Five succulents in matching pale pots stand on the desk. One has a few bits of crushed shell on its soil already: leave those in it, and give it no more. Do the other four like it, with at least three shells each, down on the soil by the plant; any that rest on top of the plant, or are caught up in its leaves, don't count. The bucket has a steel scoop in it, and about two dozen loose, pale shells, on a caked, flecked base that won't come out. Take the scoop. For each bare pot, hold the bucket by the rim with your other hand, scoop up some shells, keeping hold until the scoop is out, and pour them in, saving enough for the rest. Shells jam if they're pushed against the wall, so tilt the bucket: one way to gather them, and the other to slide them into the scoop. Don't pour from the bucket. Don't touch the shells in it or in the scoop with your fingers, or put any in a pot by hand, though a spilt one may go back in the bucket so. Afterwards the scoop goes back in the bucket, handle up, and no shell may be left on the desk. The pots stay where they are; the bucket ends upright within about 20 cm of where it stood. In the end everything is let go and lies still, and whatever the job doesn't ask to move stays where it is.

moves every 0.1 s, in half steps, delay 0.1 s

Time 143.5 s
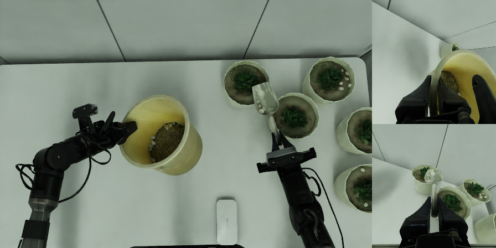C581 R559740286486548587594478527011 L467733290563566541570429506011

R503474514510500502490 L509508489490502493490
R503476514510500502490 L506508492493502496490
R503480511508500503490 L503506494
R501486507 L500504497
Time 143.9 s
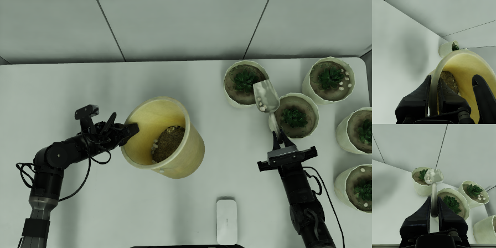C581 R560738287486546588594478527011 L468733289566565538568427509011

R500492503
hold
hold
hold
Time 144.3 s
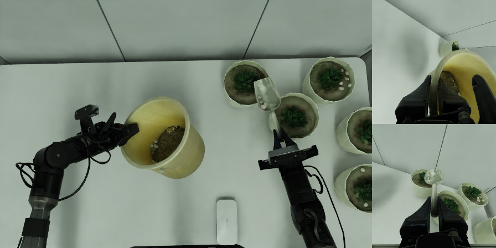C581 R560737288485544589594478526011 L468734289566565538567427509011

hold
hold
hold
hold
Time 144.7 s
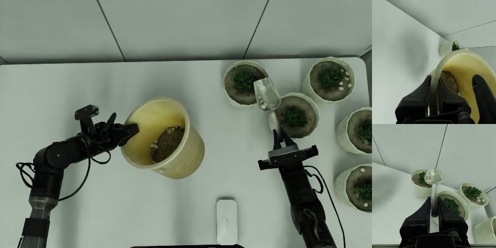C581 R560737288485544588594478526011 L468734289566565538567427509011

R511506506502498484490 L500500500493496496490
R522512512505494470490 L499500499487492493490
R531514517506490458490 L497500500482486487490
R532514519505488456490 L497498500479486484490
R531512523498488458490 L497496500478484480490
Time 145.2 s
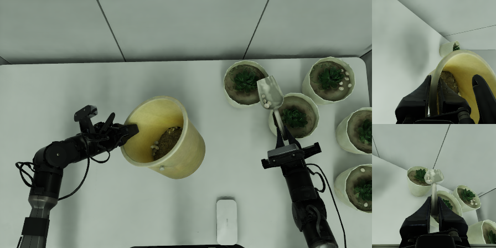C581 R563738289489544589588463529011 L468735288566565536564425518011

R528508526492488460490 L496494499475482477490
R521500527478490469490 L497494497476482476490
R514498526464490474490 L500496497479484476490
R508492523456490478490 L501500496482486476490
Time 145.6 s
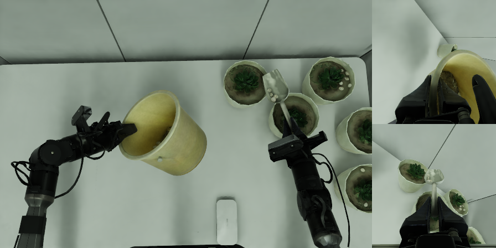C581 R568736296493551586577448537011 L467734288571561536550421536011

R505490520452488480490 L503500494485490479490
R501492516455490485490 L503500494486490480490
R500496511458492488490 L503498494488492479490
R500498508463492488490 L503498494489492480490
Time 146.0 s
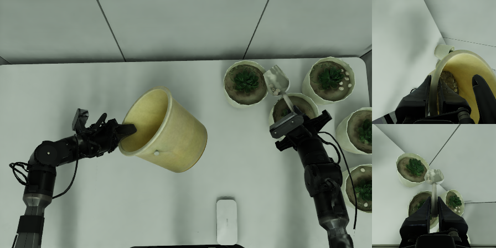C581 R568732301494567574570450551011 L467735288574557536540420544011

R501500507468492490490 L504496496492494480490
R500500506469492491490 L504494496493494482490
R500500506470490490490 L504494496496496484490
R500500506472490491490 L504494496499498487490
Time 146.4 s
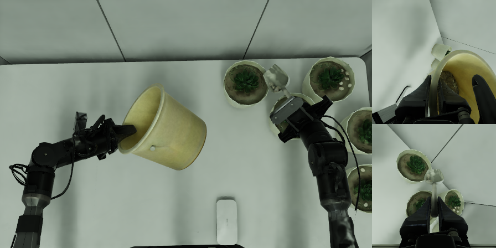C581 R569730305495577564566455560011 L467736287578551537529419551011

R500500503473490493490 L504494496499498490490
R500502500476490493490 L503492497500498492490
R500502500477490494490 L503492497501500493490
R500502500482484490490 L503490497
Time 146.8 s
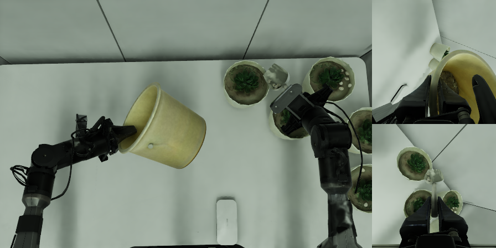C581 R569727308496583555562459567011 L467736287579548538523419554011

R499502501485480487490 L503490497
R500504500489472483490 L504492496
R499504499493468482490 L504492496
R499504499496466479490 L503492494
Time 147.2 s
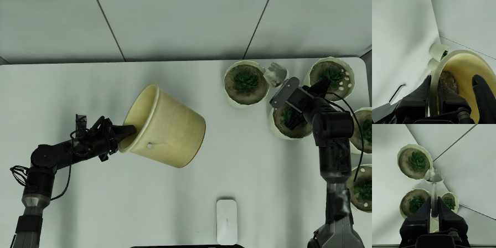C581 R569726311496585552551457575011 L467736287580547538522418554011

R500504500496464479490 L501494496
R499504499496464479490 L501494496
R499504499497464477490 L501494496
R497504497497466477490 L504496496
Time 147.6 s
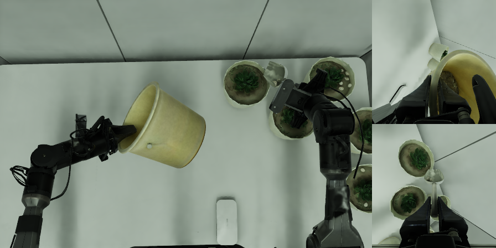C581 R569725313496585553531451581011 L467736287580546539522418553011

R496502499499466479490 L503496497
R494502500500466477490
R493502501502464479490
R490500504500464477490
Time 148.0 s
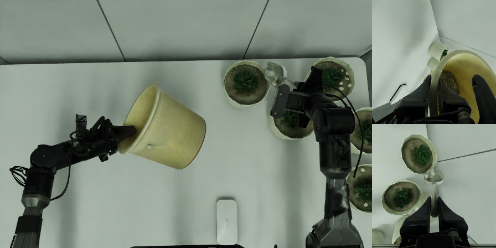C581 R570725314496584554510447584011 L467735287580546538522418553011

R487498507502464479490
R487496507500464477490
R487498504499464479490
R486500500500464477490
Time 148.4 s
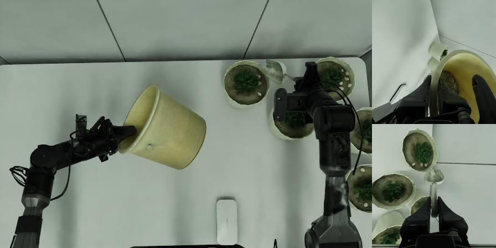C581 R569723317496582557488443581011 L467735287580546538522418553011

R483504494500466477490
R483502488502476484490 L500500500500500503490
R483496483504486493490 L500500500501500504490
R489490469506506509490 L499500501504502510490
